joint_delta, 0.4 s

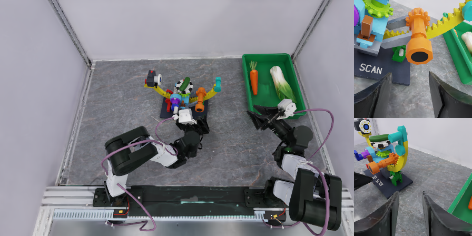R joints -14 65 11 70 -53 12, 295 -234 202, 75 64 15, 65 -76 0, 33. L joints -61 110 42 63 -54 -30, 314 -26 110, 99 -14 -6, -10 -90 43, 54. Camera -149 24 948, 48 4 -88, 1 -100 -4

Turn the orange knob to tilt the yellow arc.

R500500500500500500499 L499497506547496500499
